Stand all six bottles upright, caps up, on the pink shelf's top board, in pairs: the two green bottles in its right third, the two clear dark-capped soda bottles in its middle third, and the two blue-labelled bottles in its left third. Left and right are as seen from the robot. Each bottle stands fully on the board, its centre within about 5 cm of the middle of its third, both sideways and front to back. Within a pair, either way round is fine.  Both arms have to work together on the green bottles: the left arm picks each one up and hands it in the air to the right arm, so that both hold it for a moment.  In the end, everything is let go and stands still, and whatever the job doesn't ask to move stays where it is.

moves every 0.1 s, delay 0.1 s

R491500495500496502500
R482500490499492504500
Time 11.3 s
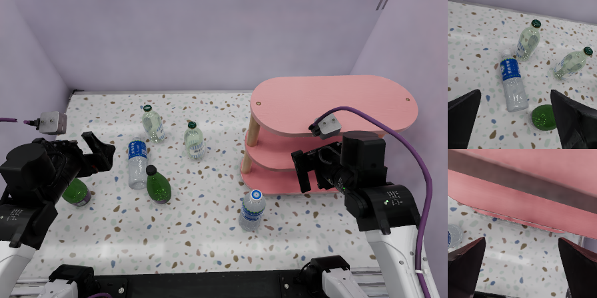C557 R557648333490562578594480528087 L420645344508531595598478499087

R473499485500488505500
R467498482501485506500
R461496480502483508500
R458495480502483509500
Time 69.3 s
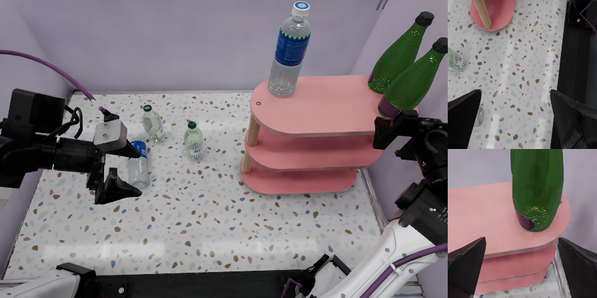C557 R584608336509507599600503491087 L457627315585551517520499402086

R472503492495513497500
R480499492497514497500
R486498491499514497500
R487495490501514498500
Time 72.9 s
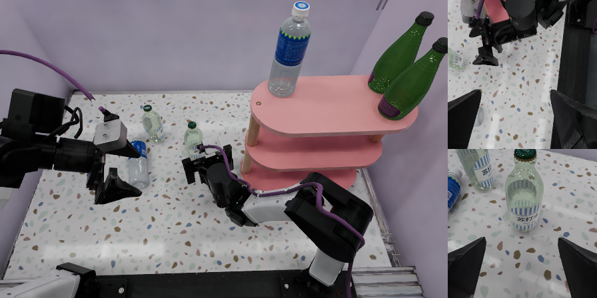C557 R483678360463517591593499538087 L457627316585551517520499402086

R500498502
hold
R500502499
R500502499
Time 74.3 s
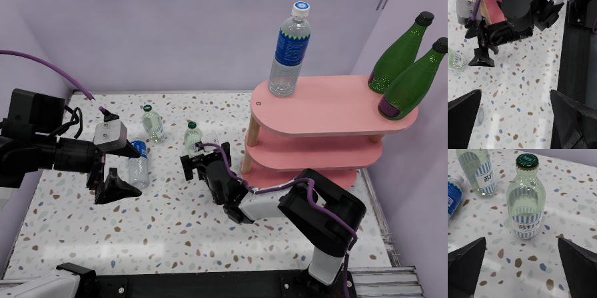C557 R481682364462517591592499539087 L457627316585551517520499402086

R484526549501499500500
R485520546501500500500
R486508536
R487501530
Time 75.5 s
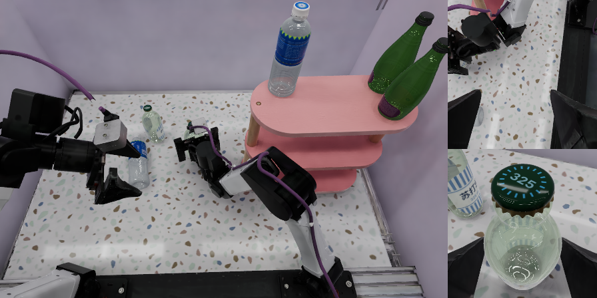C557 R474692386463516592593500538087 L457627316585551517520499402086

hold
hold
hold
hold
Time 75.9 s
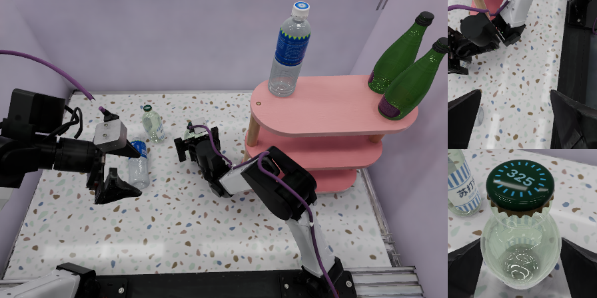C557 R474693386463517591593499538087 L457627316585551517520499402086

hold
hold
R500498500501500501460
R500498500501500501460
R500498500501500501460
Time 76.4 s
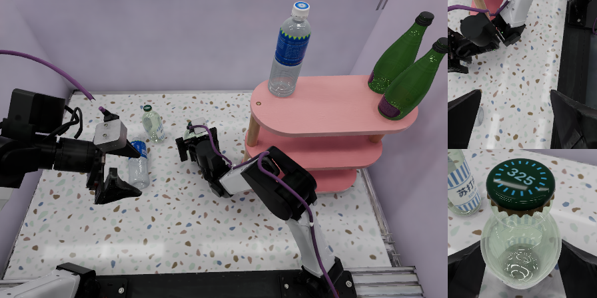C557 R474693386463517591592499538068 L457627316585551517520499402086

R500499500501500501460
R500498500501501501460
R500498501501501501460
R499479502502501502490
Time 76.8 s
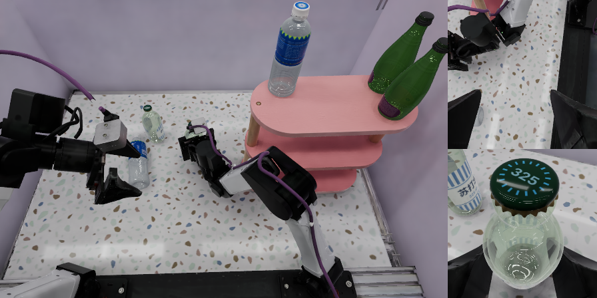C557 R474693386462517591592499538059 L457627316585551517520499402086

R498460504503501503490
R500429501505503505490
R503399497508505507490
R511383480509507509490
R515368465513509512490
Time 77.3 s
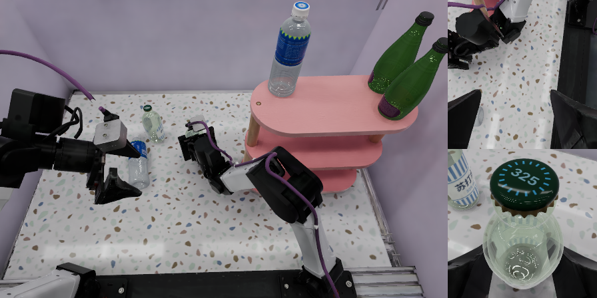C557 R475690384465525590593496537059 L457627316585551517520499402086

R521371450513510513490
R524388437510509511490
R528411433505508508490
R535428435502509505490
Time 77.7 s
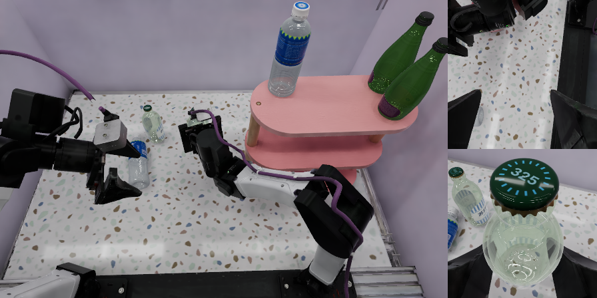C557 R480659371469516594595497532059 L457627316585551517520499402086

R542439437500510503490
R547443437499510501490
R551443438499510501490
R554444439499510500490
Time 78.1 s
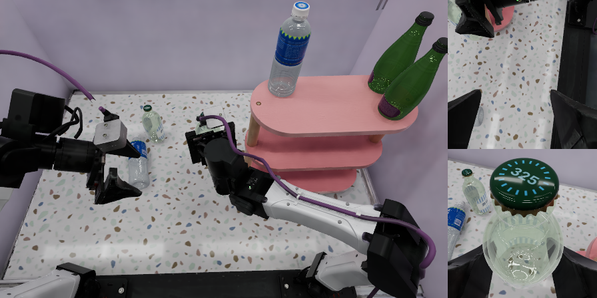C557 R490644353473519595596495528059 L457627316585551517520499402086

R556443443500510500490
R556438447501509500490
R557431454502508502490
R560428458502507502490
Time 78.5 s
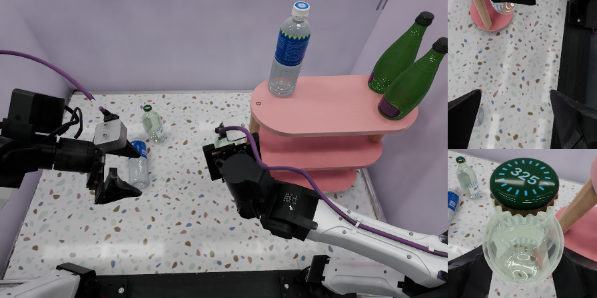C557 R503632336477523595596489526059 L457627316585551517520499402086

R564428467502506503490
R566431473502505502490
R563437481502504504490
R559442486502503504490
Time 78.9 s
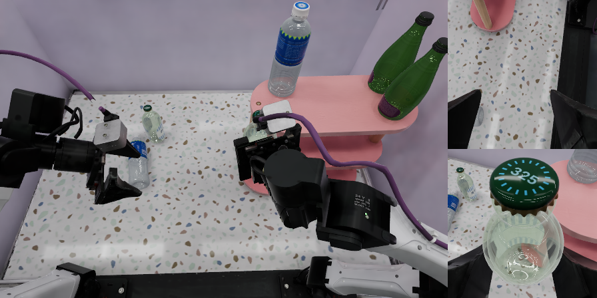C557 R517611326477522595596490526059 L457627316585551517520499402086

R550451492502503505490
R541458495502503505490
R533463496503503506490
R527466498505504507490
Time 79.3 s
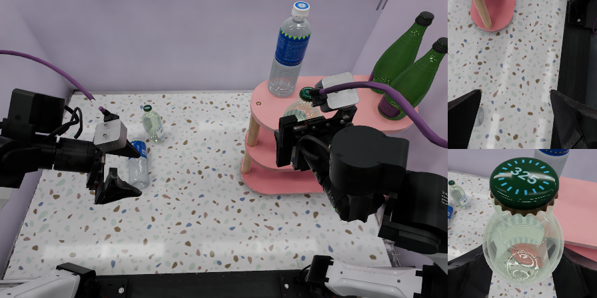C557 R532597325480520596597493521059 L457627316585551517520499402086

R518473499505503507490
R510481500504502506490
R503485499504500505490
R502485499504500505490
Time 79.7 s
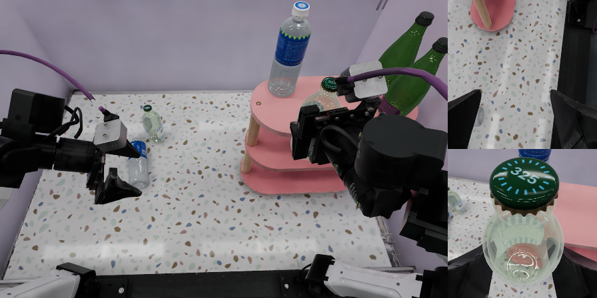C557 R537593325483520597598495518059 L457627316585551517520499402086

R502484499504500506490
R503483498505500506490
R503484498504501506490
R503487499504501505490
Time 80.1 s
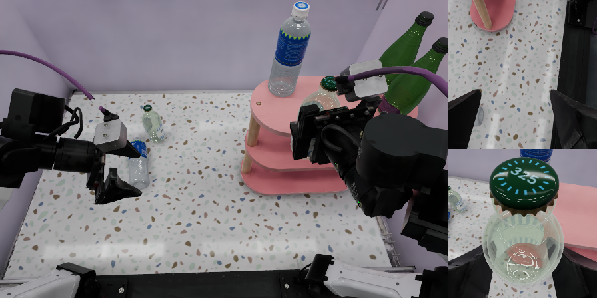C557 R537592325482519596598495519059 L457627316585551517520499402086

R502490500503501505490
R501493501503501504490
R501495500502501503490
R501497500
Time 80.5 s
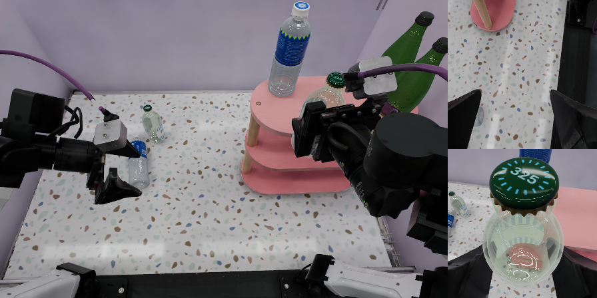C557 R537590325482517597598498519059 L457627316585551517520499402086

hold
hold
R499503501
R499503500
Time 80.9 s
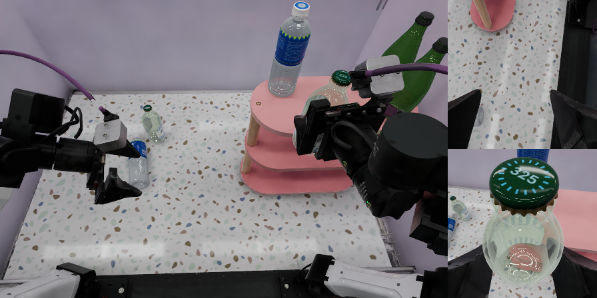C557 R538589325483515597598499518059 L457627316585551517520499402086

R499503500
R499503500
R499503501
R499503501
R499503500
R490499508500491499490
R482495516502482500490
R494492533503485500490
R502490544504488500490
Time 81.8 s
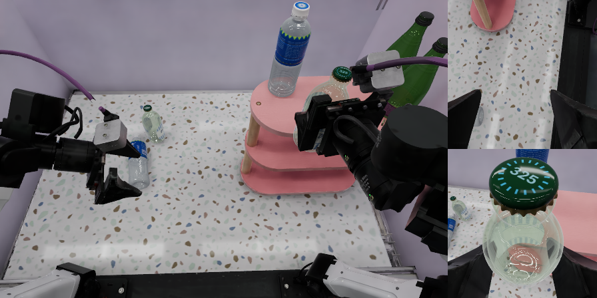C557 R539589328482516597598500519059 L457627316585551517520499402086

R516488558505494500490
R525487569505498500490
R534487576506502500490
R540483577507506500490
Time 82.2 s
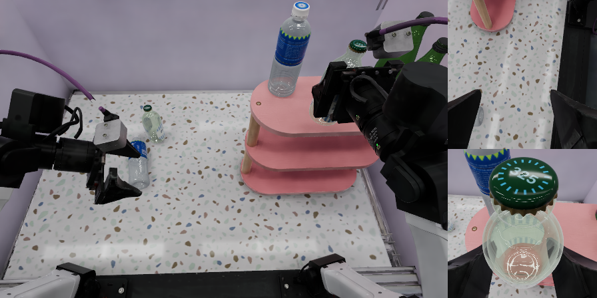C557 R554592350494520598600501506059 L457627316585551517520499402086

R536476574511506499490
R532466571515506499490
R520475550517503498490
R510488531516501499490
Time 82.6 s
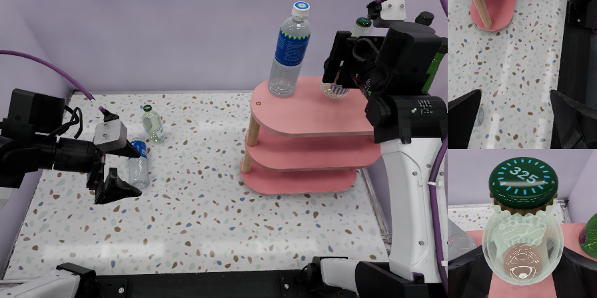C557 R565598375504523597600501495059 L457627316585551517520499402086

R502499509512499499490
R499506498508498499490
R499497492507498499490
R498500490503498499490
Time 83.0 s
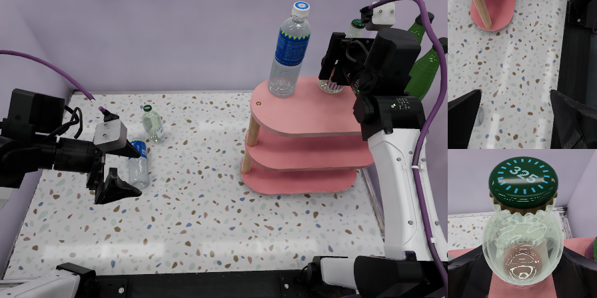C557 R566603379505519598600501495059 L457627316585551517520499402086

R498500492
R498500494
R498500494
R498500494
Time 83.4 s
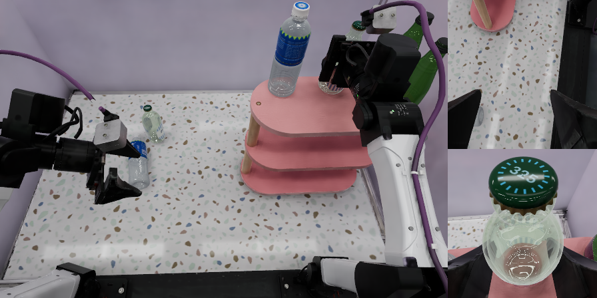C557 R566603378505516599600501495059 L457627316585551517520499402086

R498500494
R498500494
R499500494
R499500495
R499500496
R500500498
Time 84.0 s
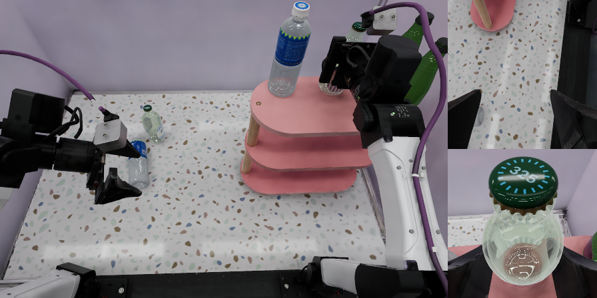C557 R566603377504516599600500495059 L457627316585551517520499402086

hold
hold
hold
hold
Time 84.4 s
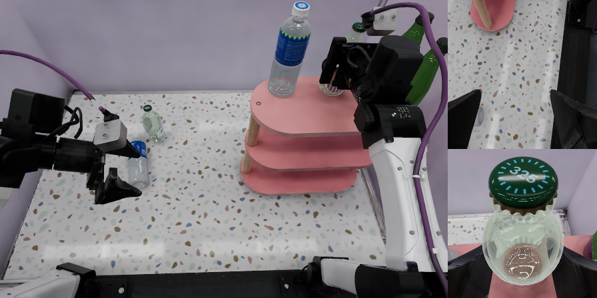C557 R566603376503517599600500496059 L457627316585551517520499402086

hold
R500500500500500500528
R500500500500500500528
R500500500500500500527
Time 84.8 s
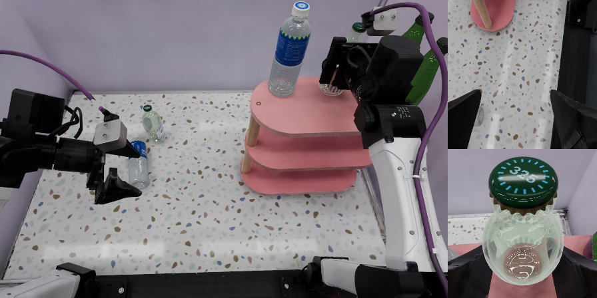C557 R566602376504515599600500496083 L457627316585551517520499402086

R500505501
R500512504496500501500
R500514506495500501500
R500514505495500501500
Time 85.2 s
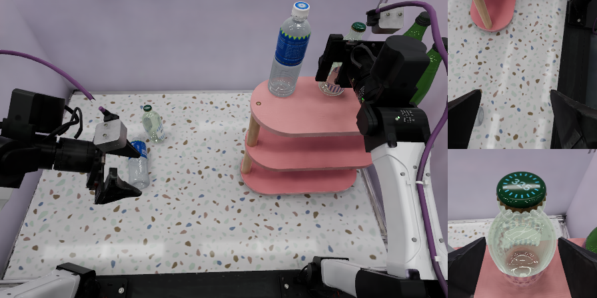C557 R566599375504512599600500496087 L457627316585551517520499402086

R500515494493500501500
R499515481491500501500
R500509465492501501500
R501501453494503500500
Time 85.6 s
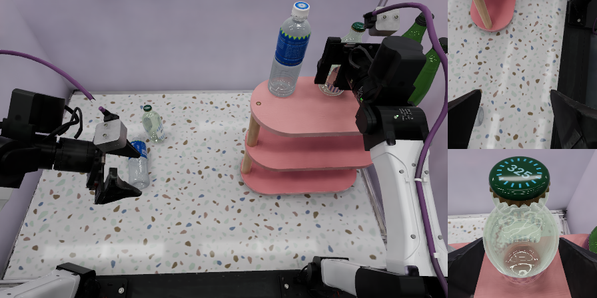C557 R566604374504519598600500496087 L457627316585551517520499402086

R497490443498505499500
R492487439500508499500
R470492451501506499500
R450499466501503499500
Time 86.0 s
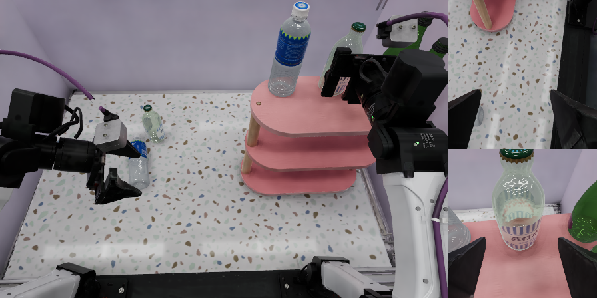C557 R563596357507514599600498494087 L457627316585551517520499402086

R431509482500498500500
R425518492499496500500
R422523499498494501500
R418521504500492502500
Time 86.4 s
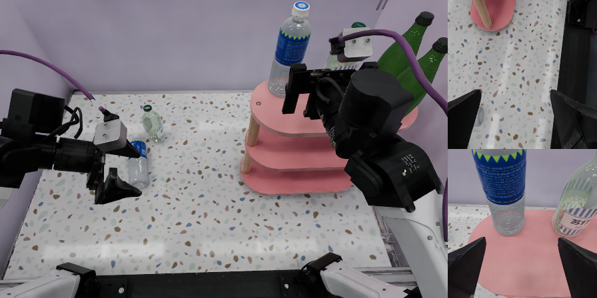C557 R535597350491513599599497510087 L457627316585551517520499402086

R416520508501490502500
R413521510502488503500
R413524512502487504500
R413526514503485505500
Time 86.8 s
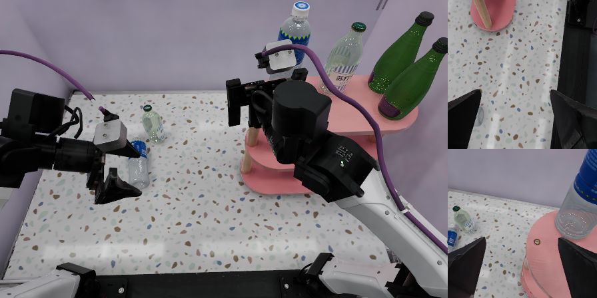C557 R507604352475514596596496526087 L457627316585551517520499402086

R417532516504484505500
R419536517504482506500
R425543518504480506500
R429547519505479505500
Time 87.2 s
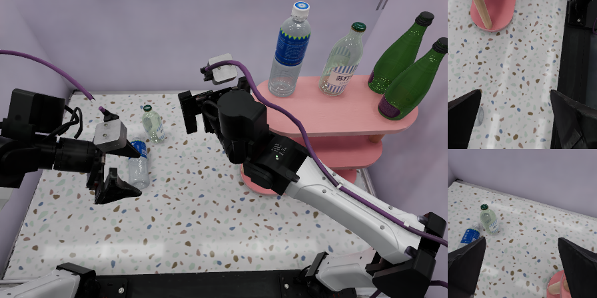C557 R487615357463513592593497537087 L457627316585551517520499402086

R436553520505478505500
R441556521505477505500
R450560525505477505500
R458561528505478504500
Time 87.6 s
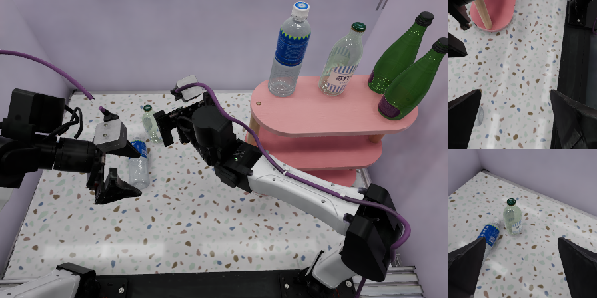C557 R468635363446513583584498555087 L457627316585551517520499402086

R466564530504479504500
R471567530503480503500
R477564528501484502500
R481561527500488500500
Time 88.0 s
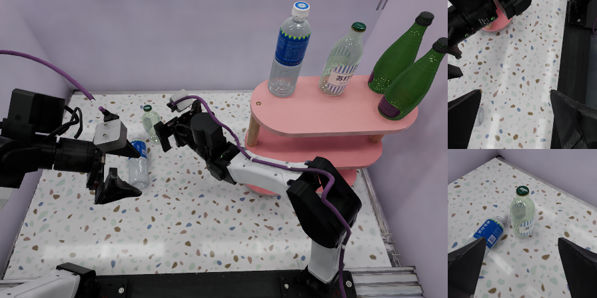C557 R459663376432515572573500569087 L457627316585551517520499402086

R483543522500492500500
R483523520502495501500
R484503517503497503500
R486495515504498504500
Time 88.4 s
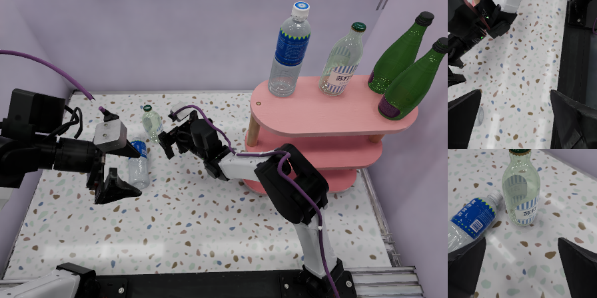C557 R456680382429521567569501572087 L457627316585551517520499402086

R490493510503499503500
R494495505503499502500
R497496502
R497495501
